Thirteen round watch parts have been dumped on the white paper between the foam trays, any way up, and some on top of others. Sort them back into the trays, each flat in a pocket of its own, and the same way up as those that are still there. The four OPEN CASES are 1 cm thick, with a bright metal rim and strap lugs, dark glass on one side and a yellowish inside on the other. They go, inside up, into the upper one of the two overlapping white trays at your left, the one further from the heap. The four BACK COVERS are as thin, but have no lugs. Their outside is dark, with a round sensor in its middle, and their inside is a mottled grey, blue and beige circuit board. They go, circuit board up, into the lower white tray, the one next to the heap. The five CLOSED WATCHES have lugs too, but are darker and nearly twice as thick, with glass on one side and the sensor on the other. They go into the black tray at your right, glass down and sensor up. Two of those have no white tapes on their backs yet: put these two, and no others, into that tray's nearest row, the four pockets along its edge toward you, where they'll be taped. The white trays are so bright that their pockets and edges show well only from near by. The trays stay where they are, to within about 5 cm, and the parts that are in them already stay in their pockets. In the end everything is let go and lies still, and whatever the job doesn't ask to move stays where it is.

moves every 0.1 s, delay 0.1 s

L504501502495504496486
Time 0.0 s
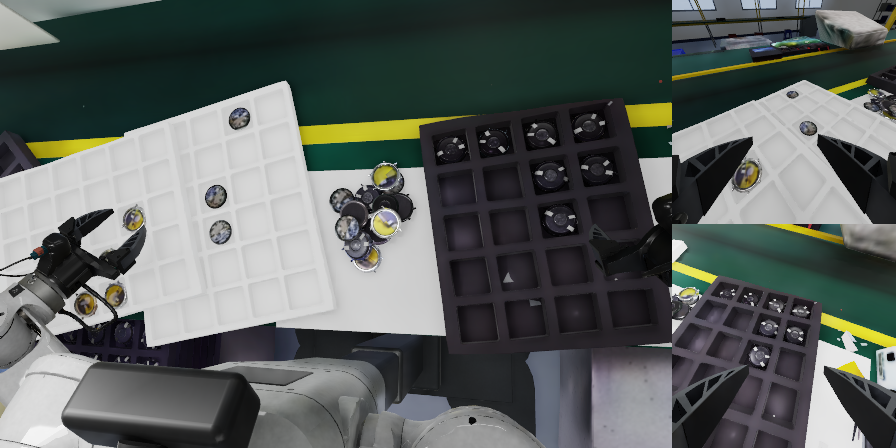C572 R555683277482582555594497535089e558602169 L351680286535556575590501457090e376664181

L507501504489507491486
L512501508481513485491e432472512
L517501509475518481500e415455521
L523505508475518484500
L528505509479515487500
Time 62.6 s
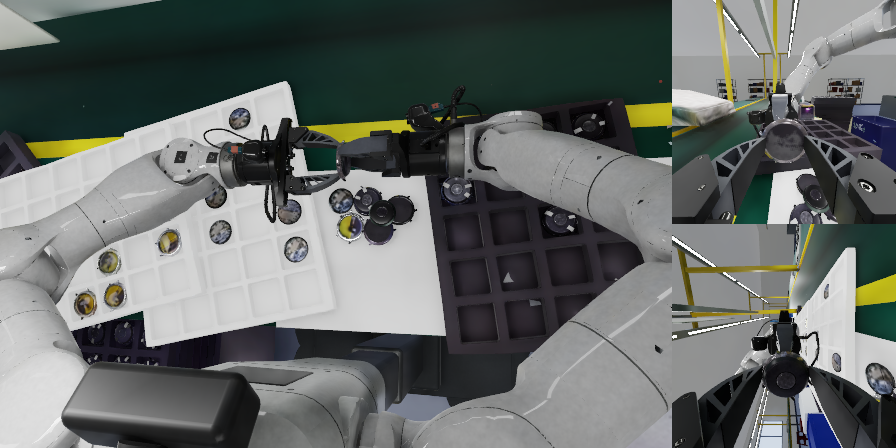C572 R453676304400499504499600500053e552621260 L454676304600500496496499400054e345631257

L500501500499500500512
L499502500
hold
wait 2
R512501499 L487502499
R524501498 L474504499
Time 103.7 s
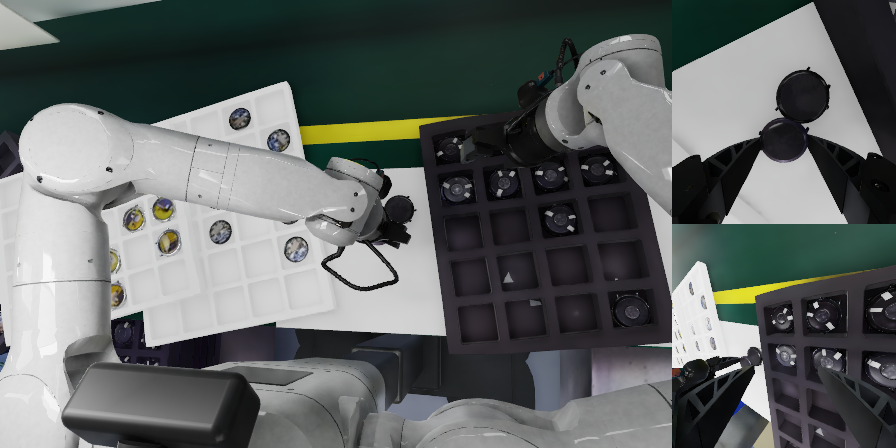C572 R508691301447585499585553501075e569608235 L461715280499600500591501459058e395607287

R502499499500496501500 L500500501500500500484e492513499
L501501499499499499484
L500500501500500500484
L499500502
hold
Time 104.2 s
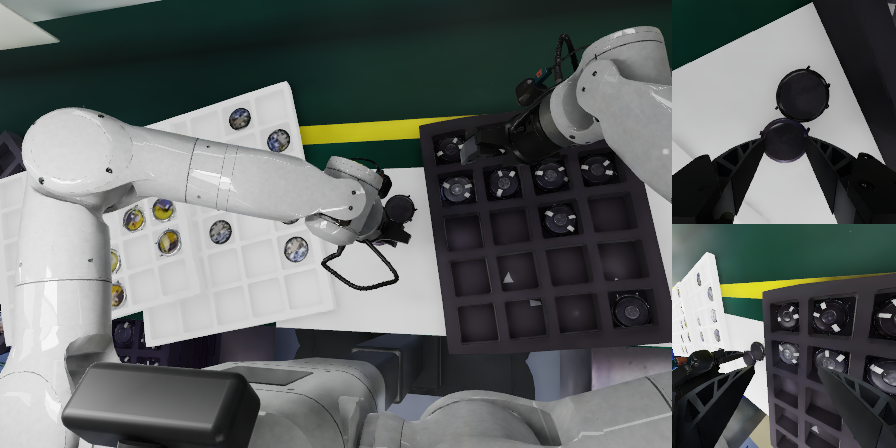C572 R508690301445584496583555506075e567603238 L461715280499600500591500459053e393609287

hold
hold
hold
L500490500500500499490
L500480500501501498490
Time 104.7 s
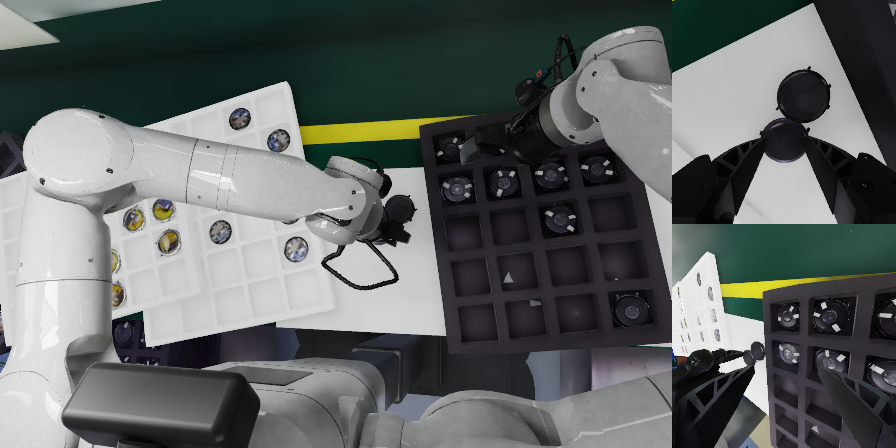C572 R508690301445584496583555506075e567603238 L461714280499600500591501459053e391609287

L501473503508508487490
L501472505515515478490e441494487
Re498491503 L494474509517517474490e426500477
Re498489503 L493477512516517472490
R502501500 L487479516516516473490
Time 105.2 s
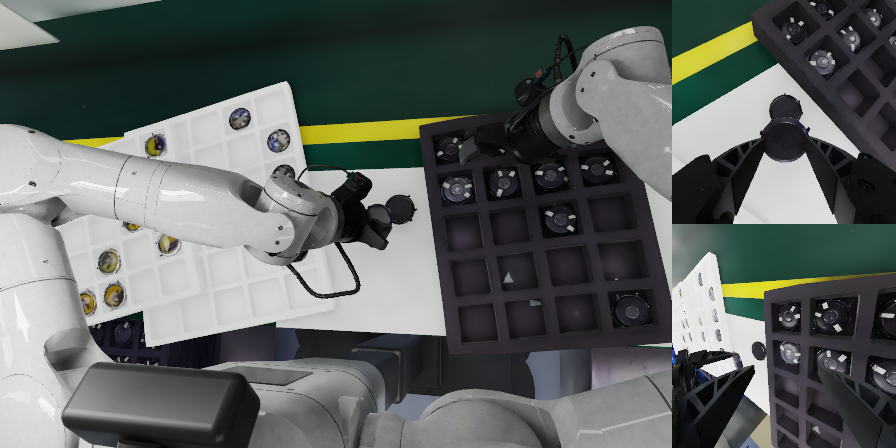C572 R508690301445583496583555506075e567602239 L463702284535592517576483437053e370606281

L486479518516516474490
R487496501500502508500 L486479519517516474490
R475492501500502516500 L486480520517516474490e459512456
R458488500499503528500e495503510 L486482520516515474490e473517466
R445484501499504537500e491508518 L486484520516515473490
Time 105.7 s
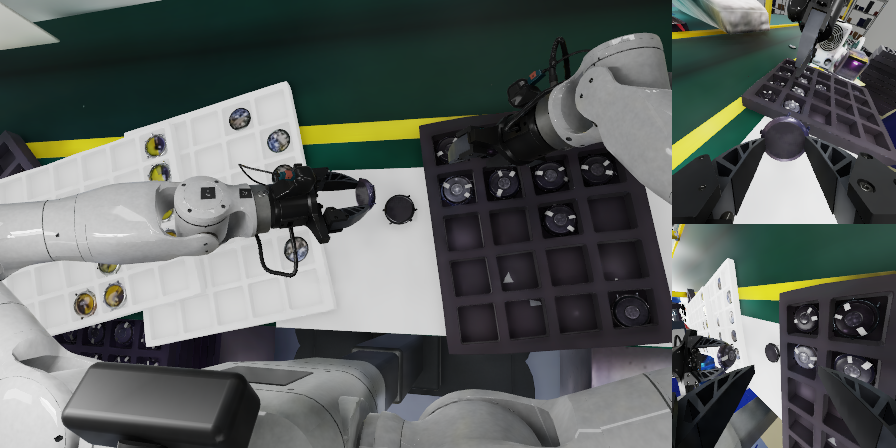C572 R499687302431572498572569505075e566603240 L460689293581555520538477411053e343609262

R443487498498503537500 L487484519516516474490
R443487498497503537500 L488485519516516476490
R448487499498503533500 L492487516514514479490
R456491498498502528500 L495491513512512483490
R470493498499501519500 L498495508508508488490e513523508
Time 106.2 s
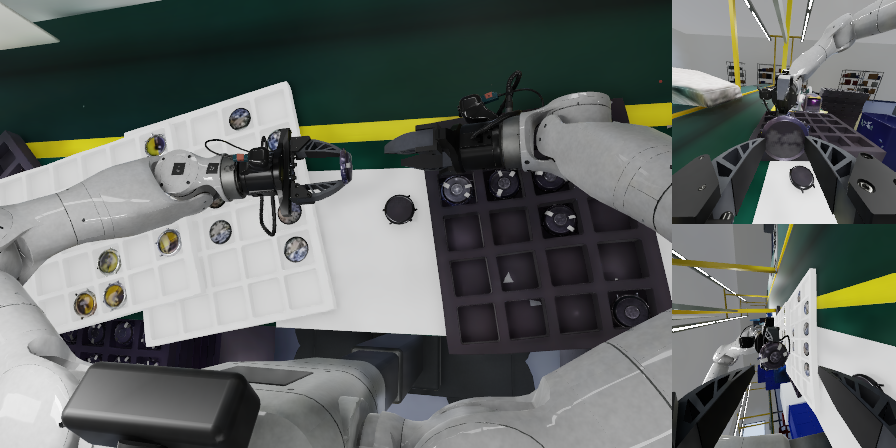C572 R471678303401515504515599501075e560613251 L455678302600509503503494400053e344618262

R481497498500500511500 L500498505504505493490e508519503
R492497501501500505500 L500499501501502496490
R497499500
hold
L501498499
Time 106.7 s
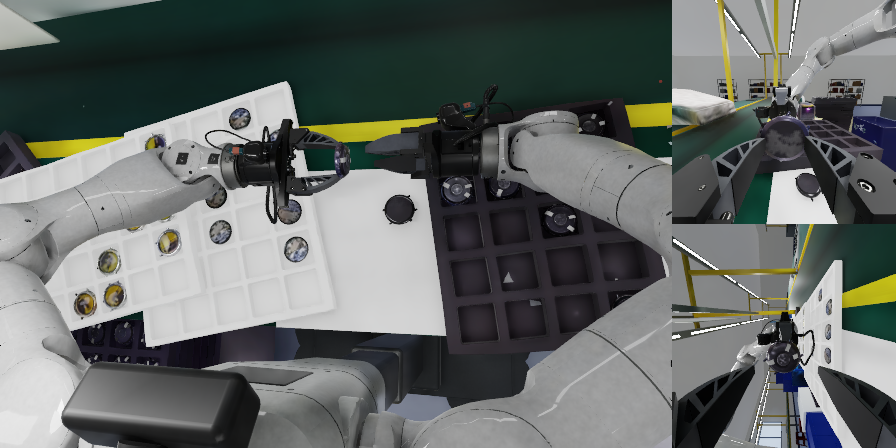C572 R465677303400500505500600500075e556619256 L454677304600500497497499400053e347624263

L501498499
hold
hold
hold
hold
hold
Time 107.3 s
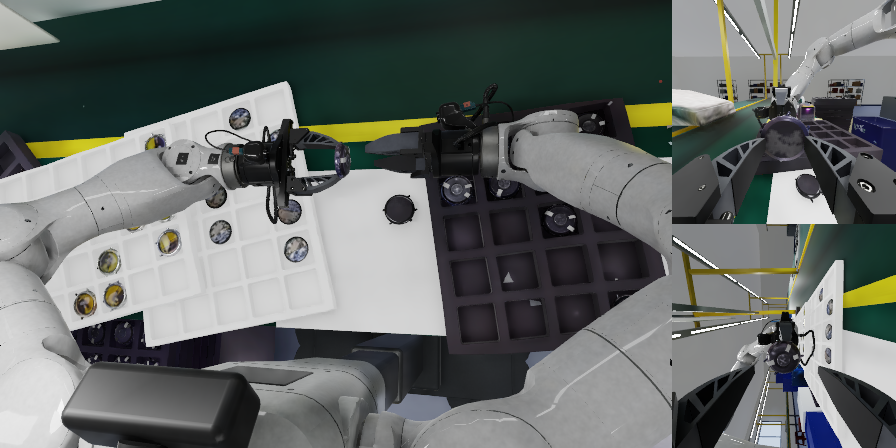C572 R465677303400500505500600501075e556619256 L455677304600500497497499400053e347624263

R492499500500499500491
R484498500500499500491
R478498499500498500494
R477497499
R480498499
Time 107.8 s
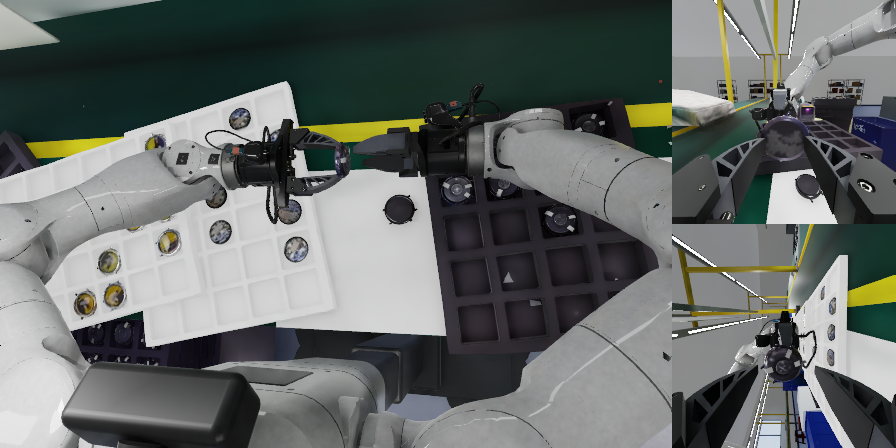C572 R459676304400500503500600500067e554619258 L455677304600500497497499400053e347624263

R484499499
R489499499
R492499499
R496499499
R498499498
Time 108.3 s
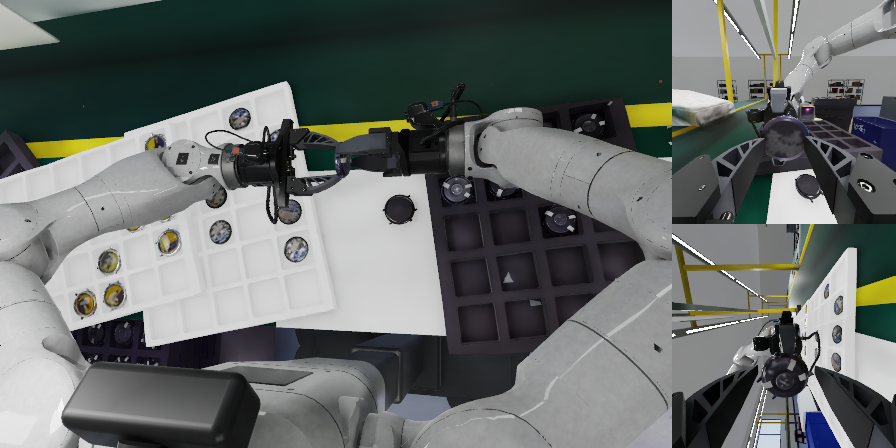C572 R453676304400500503500600501067e552620260 L455677304600500497497499400053e347624263

R499499499500500500469
R499500500500500500469
R500499500500500500481
R500500500500500500484
R500500500500500500484
